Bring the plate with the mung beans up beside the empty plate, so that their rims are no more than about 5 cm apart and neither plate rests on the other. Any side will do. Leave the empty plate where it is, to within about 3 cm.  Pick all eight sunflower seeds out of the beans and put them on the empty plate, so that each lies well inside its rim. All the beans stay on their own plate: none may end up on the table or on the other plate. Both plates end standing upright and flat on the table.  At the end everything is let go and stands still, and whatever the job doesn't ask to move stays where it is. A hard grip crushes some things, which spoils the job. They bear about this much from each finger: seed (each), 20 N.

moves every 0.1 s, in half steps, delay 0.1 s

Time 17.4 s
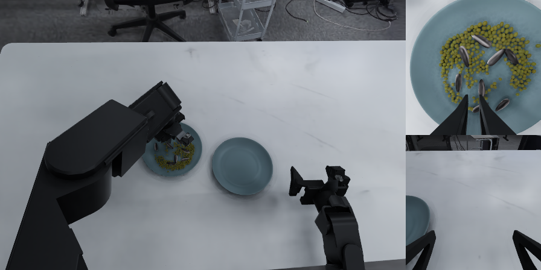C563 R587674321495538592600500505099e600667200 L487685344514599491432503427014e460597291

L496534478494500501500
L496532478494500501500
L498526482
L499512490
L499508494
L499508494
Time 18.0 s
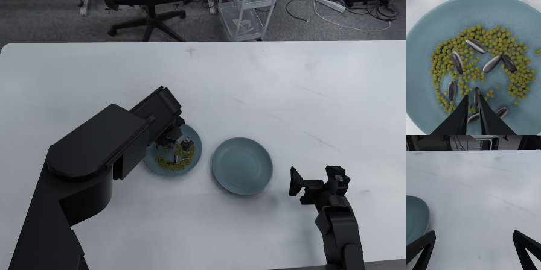C563 R587674321495538592600500505099e600667200 L487688341514598489432502427014e459598291

L499500494
L499490494
L495470494498498500500
L495448494
L488444505
L487440517506498497500
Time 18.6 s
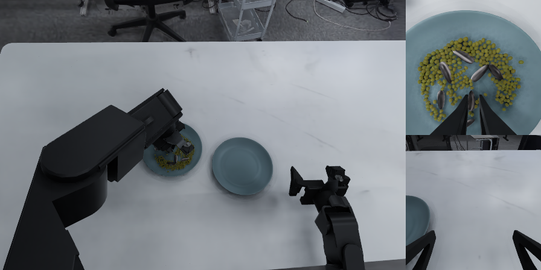C563 R587674321495538592600500505099e600667200 L486688336512598484432496427014e457598290

L496450530508498497500
L501460538508498497500
L503468540510498499500
L501476540510498501500
L509480533508500499500
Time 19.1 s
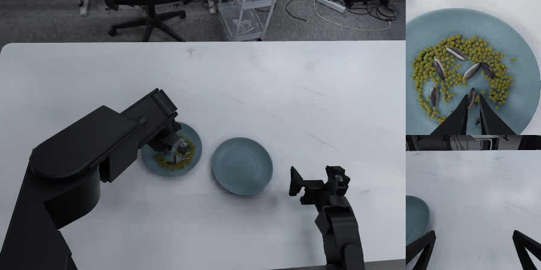C563 R587674321495538592600500505099e600667200 L485688337514598485433498426014e455598290

L508484527506500500500
L502482522
L498482520
L499480518
L501480516
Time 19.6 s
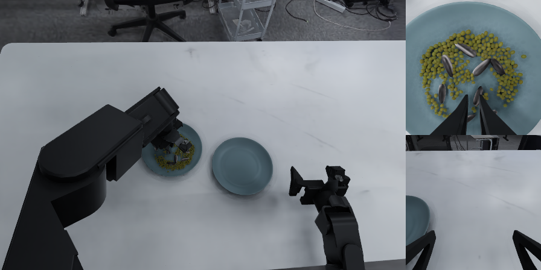C563 R587674321495538592600500505099e600667200 L486688338514598486433499425014e457598291

L503480516
L503480516
L501480516
L501484512
L499484512
L499484512
L499484512
L499486512
L499486510
L499490508
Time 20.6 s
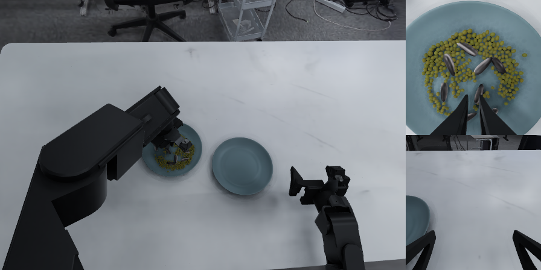C563 R587674321495538592600500505099e600667200 L486687339514598487433499426014e458598291

L502496502
hold
hold
L500496498500504500500
L498494498500508500500
L490486495502518500500
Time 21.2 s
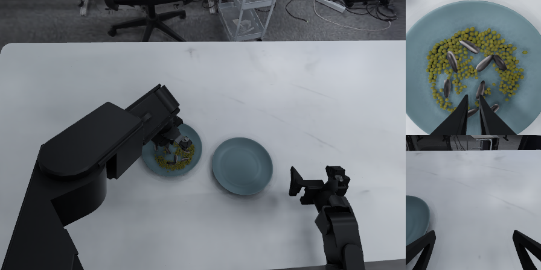C563 R587674321495538592600500505099e600667200 L486686340513598487432500427014e457596291

L487480491502524500500
L479478488500526500500
L469482489500526502500
L473488490500518504500
L483492491500512502500
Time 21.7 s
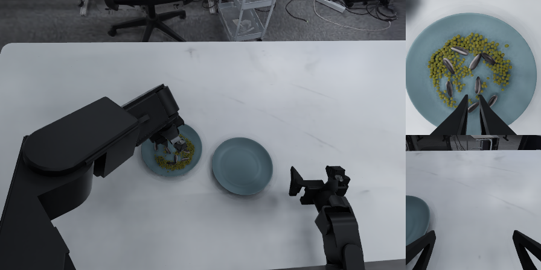C563 R587674321495538592600500505099e600667200 L485681338511598485418501443014e455591291

L490506495
L488516499
L486524501
L490530499
L493536493
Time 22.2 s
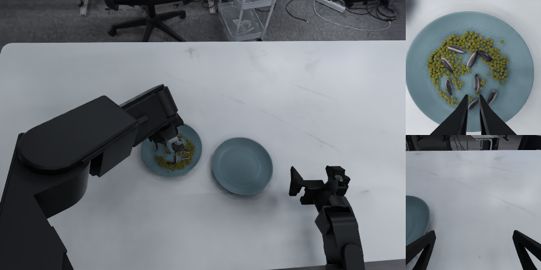C563 R587674321495538592600500505099e600667200 L484681340511599487416502446014e455590291

L503540486
L505538482494500501500
L500538478492498501500
L496538474492498501500
L496538474494498500500
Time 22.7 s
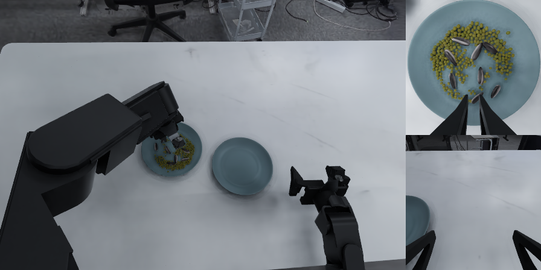C563 R587674321495538592600500505099e600667200 L485681342510599488416502445014e457591292

L498538474492500499500
L498538472492500499500
L496538474494500501500
L498534476494500500500
L499520486
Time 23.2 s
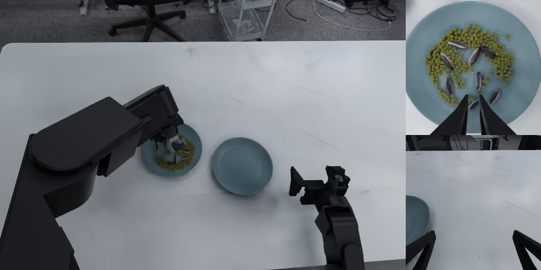C563 R587674321495538592600500505099e600667200 L485685339510598486416501445014e457592291

L499506494
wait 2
L498510498
L496520496
L497526494
L497526492
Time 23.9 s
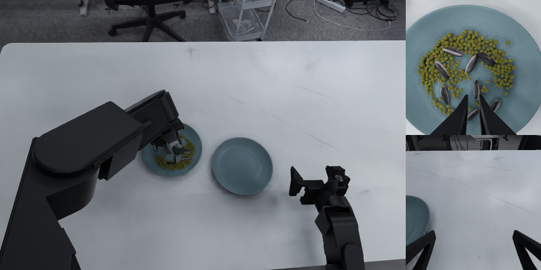C563 R587674321495538592600500505099e600667200 L486688338511598485416501446014e457594291

L498514498
L498506502
L498504502
L498504502
L498504502
L498504500
L498504500
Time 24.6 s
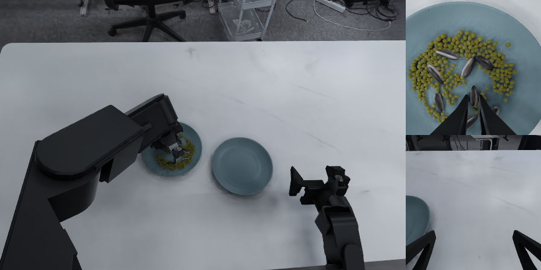C563 R587674321495538592600500505099e600667200 L485689338511598485416501446014e457596291

L500504498
L500504498
L500504498
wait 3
L500504498498500500495
L500504498498500500495
hold
L504502498
L504502496
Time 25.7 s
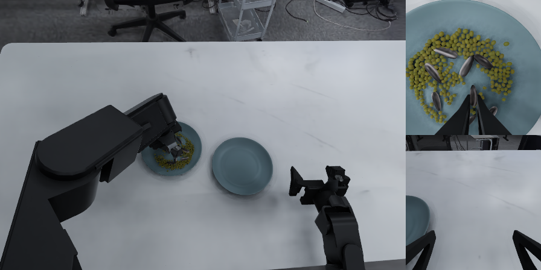C563 R587674321495538592600500505099e600667200 L484689338511598485417501445009e456596291

L504502496
L504488496
L504474496
L504460500
L506446504
L503446512
L502450520506502499500
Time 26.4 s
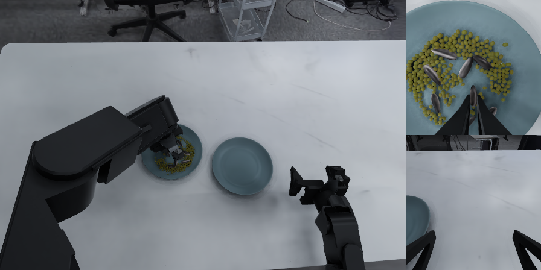C563 R587674321495538592600500505099e600667200 L485689334509598482416498445009e456596291

L500450526508500499500
L500450528508500497500
L500452528506500497500
L500452530506500499500
L495454534508500501500
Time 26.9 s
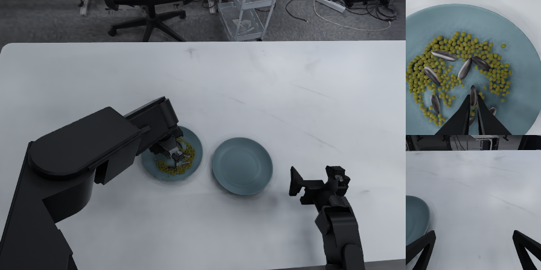C563 R587674321495538592600500505099e600667200 L485688334510598482416498446009e455595291

L498462528508500501500
L497484512
hold
hold
hold
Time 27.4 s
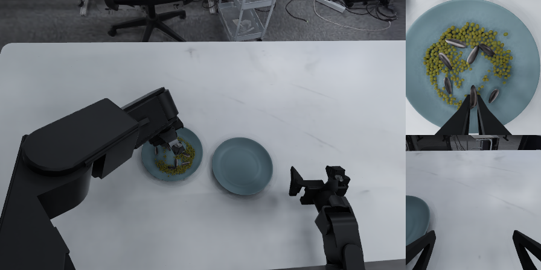C563 R587674321495538592600500505099e600667200 L485683338510598485416500446009e454592291

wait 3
L512496495500496500500
L525494492
L560490483500490496500
L588490475500484496500
L619496466499486494500
L640512453495488494500
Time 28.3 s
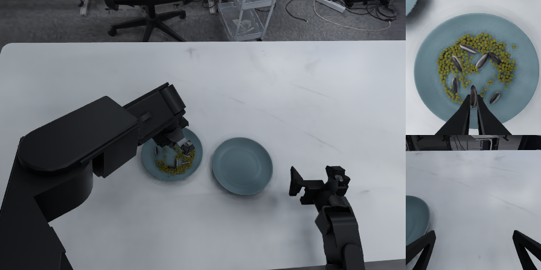C563 R587674321495538592600500505099e600667200 L493678337509599490425500433009e456594291

L648528438493486491500
L637548425489482491500
L606550431485484491500
L585542445487486491500e539562487
L572536454491488493500e537548489
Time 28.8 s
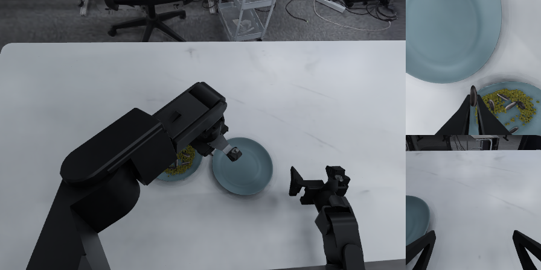C563 R587674321495538592600500505099e600667200 L519676329513599491434502425009e465604290

L557538461492490499500
L573552446486486495500
L583564439486486495500
L565572439485492493500e541544485
L534574453486498495500e527514494
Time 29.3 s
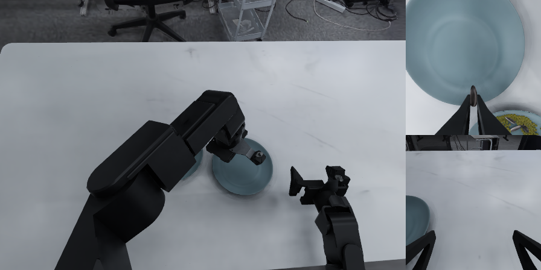C563 R587674321495538592600500505099e600667200 L535679326519598492443505418009e471611288

L490568473495502510500
L493548485496500506500
L503534482e514502499
L497528484496500506500
L501518486
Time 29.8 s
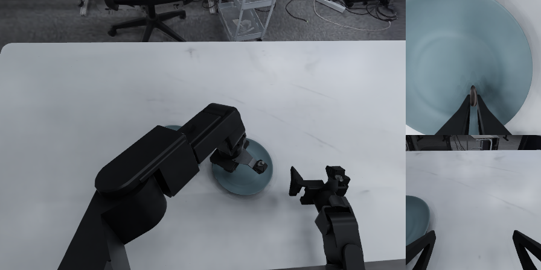C563 R587674321495538592600500505099e600667200 L533687323516598490443501418009e474611288

L505514490
L507512489
L505512488
L509510487
L509510489
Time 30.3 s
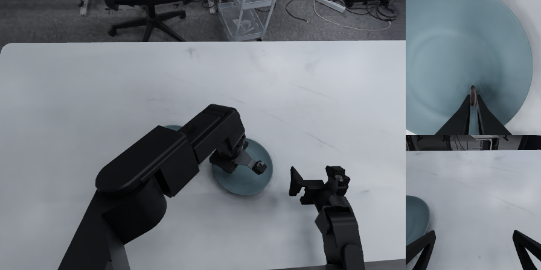C563 R587674321495538592600500505099e600667200 L532687323515598490443500418009e474611288

L507508493
L500508494
L498506496
L500506494
L498506496
L500506494
L500506496
L500506496
L498506496
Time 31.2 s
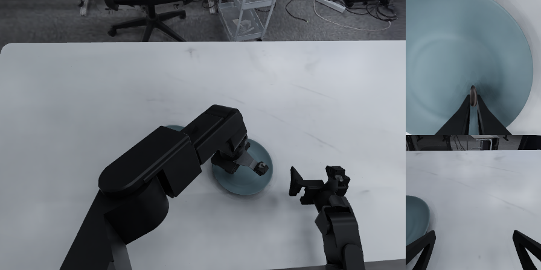C563 R587674321495538592600500505099e600667200 L533687323515598490443500418009e475611288

L498504496
L500504494
L500504494
L500504496
hold
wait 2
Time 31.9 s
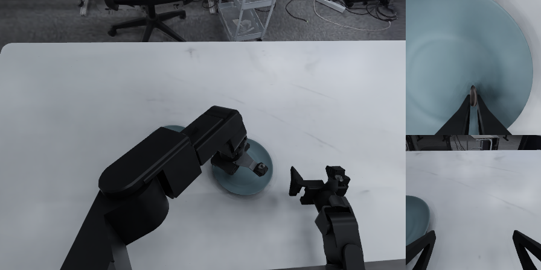C563 R587674321495538592600500505099e600667200 L533688323515598489443500418009e475611288

L500498500500500500515
L500496500500500500515
L500490500500492498509
L498486502500484498500
L496484502500478494500e462514495
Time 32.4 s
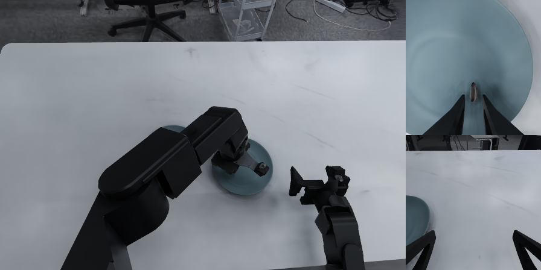C563 R587674321495538592600500505099e600667200 L534687322514599491446500416022e473613287

L486486503500474496500e454510496
L467488511504476504500
L480486504500474498500
L480486500500464496492
L476478504502452494492
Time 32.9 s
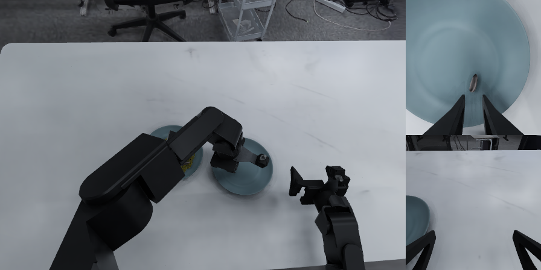C563 R587674321495538592600500505099e600667200 L531683323517598495471500404019e463619285

L461482507502446494500
L457484504502446494500
L460486503502446494500
L462486501503448492500e438520471
L457488504503448492500e442512475
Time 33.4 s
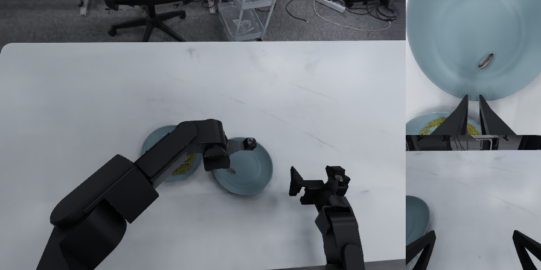C563 R587674321495538592600500505099e600667200 L522681325521598505524500403014e449629277

L445490507506450500500
L452496502504448498500
L460496497502448494500
L455490504502446496500e468510479
L451486510502446496500e467498485
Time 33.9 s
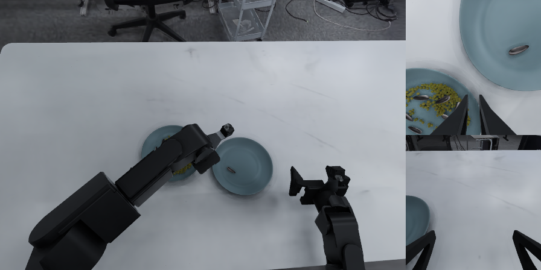C563 R587674321495538592600500505099e600667200 L510681327516597516568501427014e441634270

L447488512504448500500
L453488510506448499500
L460496501502448494500
L455496504502446496500e487500493
L457494508502444496500e492490503
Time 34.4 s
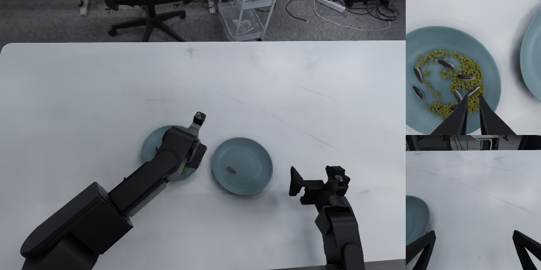C563 R587674321495538592600500505099e600667200 L498680329508597523595499470014e438637266

L457490510504448500500
L466488519506456500500
L477498514504464498500
L491514513502478498500e505490510
L507530507498494498500e507490513
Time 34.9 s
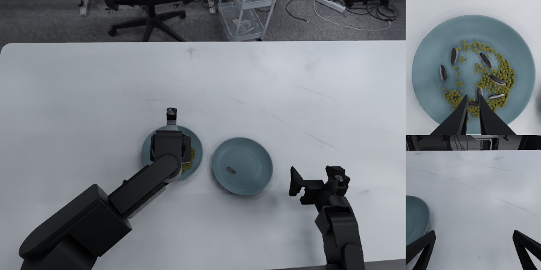C563 R587674321495538592600500505099e600667200 L490682330501597526600498506014e437637266

L503524508
L502506520
L509498515
L511492511e505488512
L507488509e501486512
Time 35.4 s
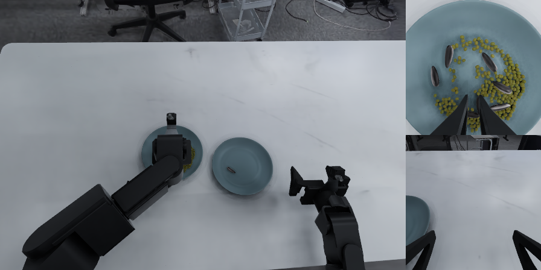C563 R587674321495538592600500505099e600667200 L491688330500597524600499506014e439637267

L501484514
L499480518
L501480518
L499482514
L499484514
L499482516
L499484514
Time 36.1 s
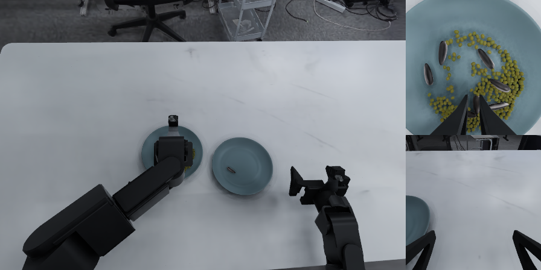C563 R587674321495538592600500505099e600667200 L491688329499597524600500505014e439637267

L499484514
L499490510
L500496504
hold
hold
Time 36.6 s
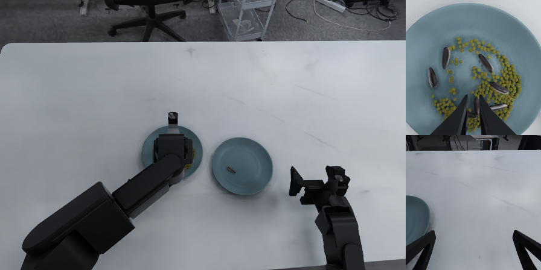C563 R587674321495538592600500505099e600667200 L491687331499597525600500505014e438636268

L500486494
L499476486
L499468484504500498500
L496466482
L491488489e479470512
L494508500e487472515
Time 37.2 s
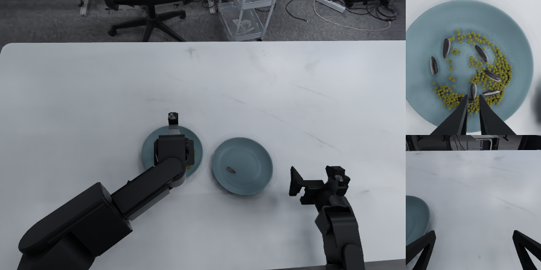C563 R587674321495538592600500505099e600667200 L493683327502597524600497508014e437635268

L489512507503502506500
L492520503
L496526496
L499528494e504498502
L501524488e502498502
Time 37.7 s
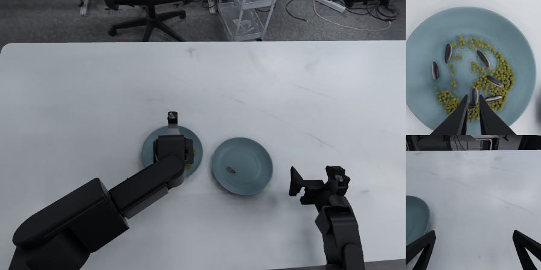C563 R587674321495538592600500505099e600667200 L492685329501596527600497507014e436632270

L497514492
L496500502
L496500502
L494500501
L496500502
L496500502
hold
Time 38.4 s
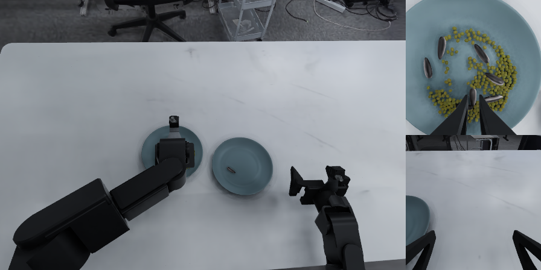C563 R587674321495538592600500505099e600667200 L492686328500597525600499506014e437632270

L496506500
L496512500
L498520498
L499530494
L499528490
L503524482494498500500
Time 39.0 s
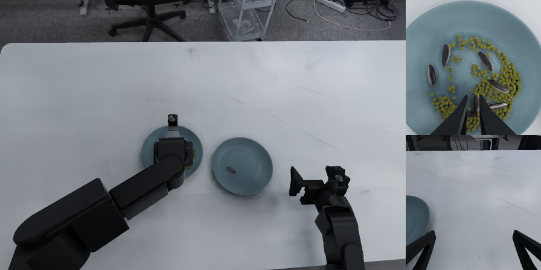C563 R587674321495538592600500505099e600667200 L490687330498596528600500507014e437632270

L508522481494500498500
L510520481494500498500
L510520481494500498500
L509520483494500498500
L509516485
L507516485
L503516484
L501516486
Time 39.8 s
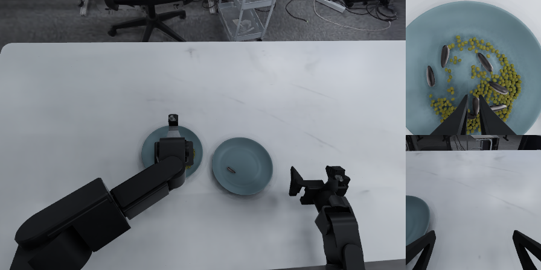C563 R587674321495538592600500505099e600667200 L491688330498596528600500507014e437632270

L501516486
L501512488
L500508494
L500506494
L500506494
L500506494
L500506494
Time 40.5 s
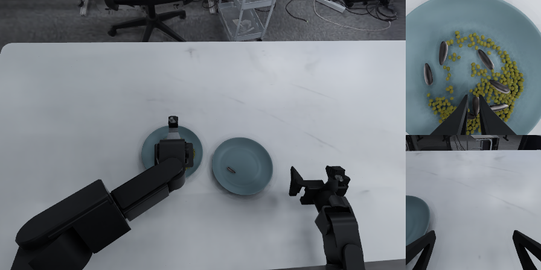C563 R587674321495538592600500505099e600667200 L491689329498596527600500507014e437633270

L500506494
hold
hold
hold
L500498502500502500495
L500498502500502500495
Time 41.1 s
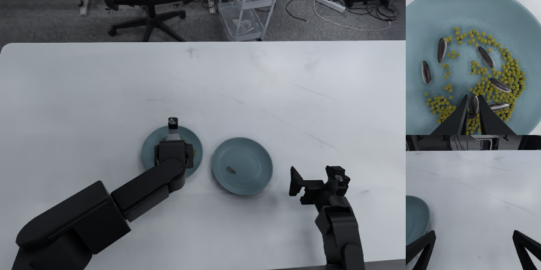C563 R587674321495538592600500505099e600667200 L491689329499596526600499507012e437633269

hold
hold
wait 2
L498484502
L498470502
L500458506
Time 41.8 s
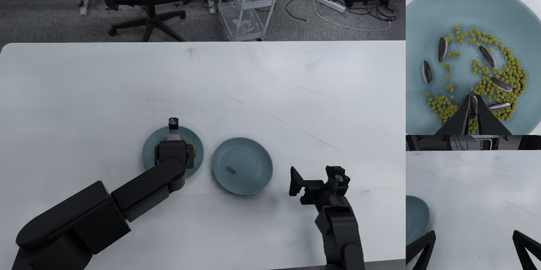C563 R587674321495538592600500505099e600667200 L492689327499597523600499507009e437633269

L497446516506500502500
L490450523510500503500
L489452533512500503500
L487454539512500503500e490464521
L489454539512500503500
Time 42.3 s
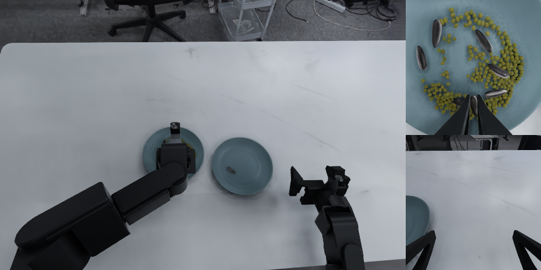C563 R587674321495538592600500505099e600667200 L493689323500598520600498507009e437632270

L487452539512500503500
L487452541514500503500
L491458535512500501500
L496476520506500500500
L500490506
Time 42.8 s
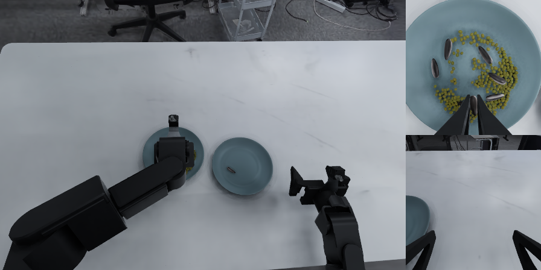C563 R587674321495538592600500505099e600667200 L492684328499597525600499507009e436629271

L500496504
L500496504
hold
hold
hold
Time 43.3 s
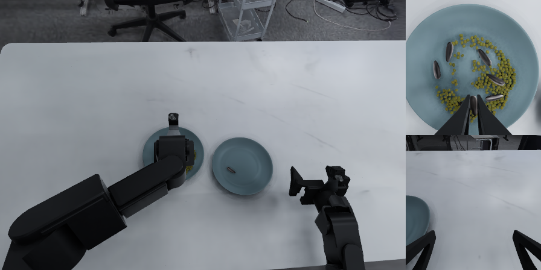C563 R587674321495538592600500505099e600667200 L492683328499597525600499507009e436628272

hold
L514496501500506500500
L528490502500512500500
L566488505500526500500
L598488508500538498500
L632492507500544498500
L634498509500546498500e583480541
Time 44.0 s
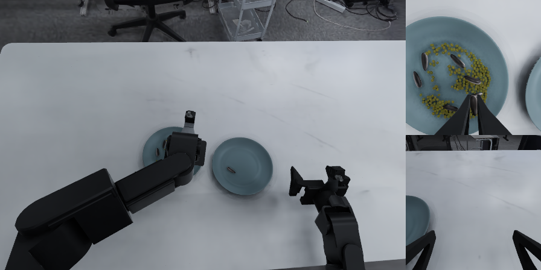C563 R587674321495538592600500505099e600667200 L507681329505597525598499482009e443626276

L626502508498546500500e583476537
L615500516502544504500
L599510514502536502500
L584522507500530500500
L542532503498514502500
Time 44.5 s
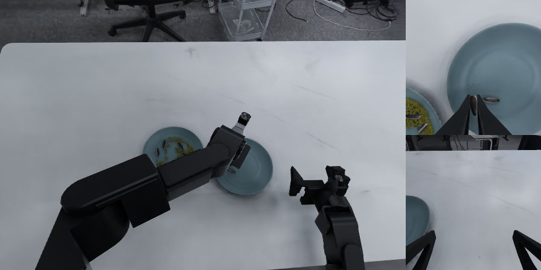C563 R587674321495538592600500505099e600667200 L534682331516596522584499446009e458622283

L510538503
L502534500
L507534491
L513528485
L518524479
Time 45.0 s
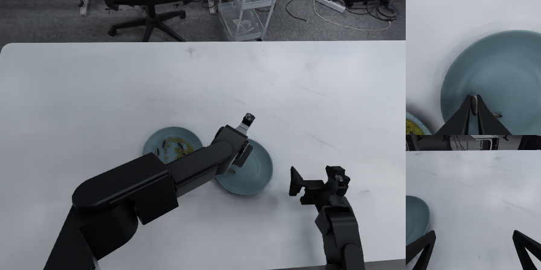C563 R587674321495538592600500505099e600667200 L533686334514596523584501446009e462622283

L518522477
L518522477
L518522477
L518522477
L514518481
L505520482
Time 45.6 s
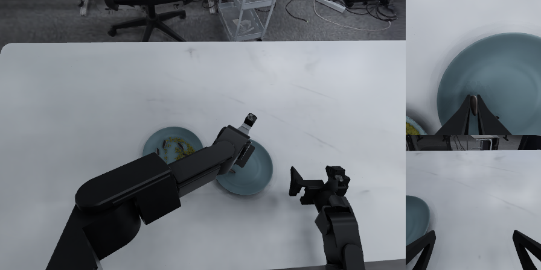C563 R587674321495538592600500505099e600667200 L535685334515596523584500445009e463622283

L501520484
L501520486
L501516488
L501508492
L502502496
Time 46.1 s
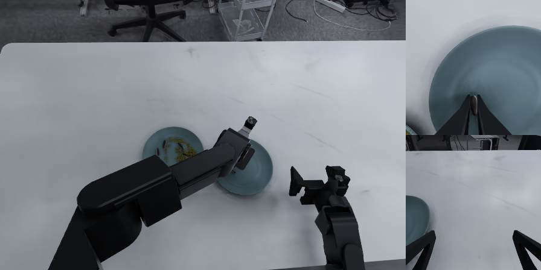C563 R587674321495538592600500505099e600667200 L535688332514597521584500446009e464623283

hold
hold
L502498498500500500514
L502496500500500500514
L496484500500496500510
L490472501500492500500
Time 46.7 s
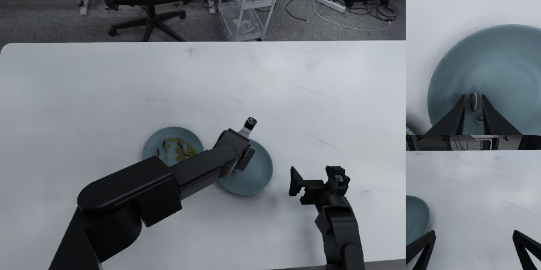C563 R587674321495538592600500505099e600667200 L534688332513597521585500447022e462623283

L461458505500482498493
L429448512500470498492
L390456523500464500495
L373468528500464500500
L378474524500466500500
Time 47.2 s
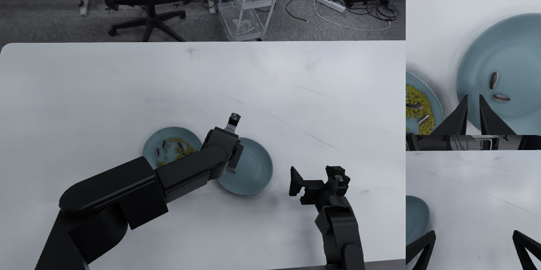C563 R587674321495538592600500505099e600667200 L519683331508598520594499467014e453623281

L382476520500466498500
L382480514500464498500
L379484510498464498500
L379492506496464500500
L379492506494464500500e432480476
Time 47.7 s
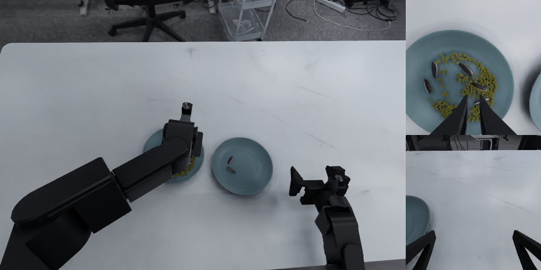C563 R587674321495538592600500505099e600667200 L492680334500598520600500496014e437621277

L397498508496468498500e445482481
L408500514502472502500
L449508516502482500500
L481520514500492498500
L492528505498494498500
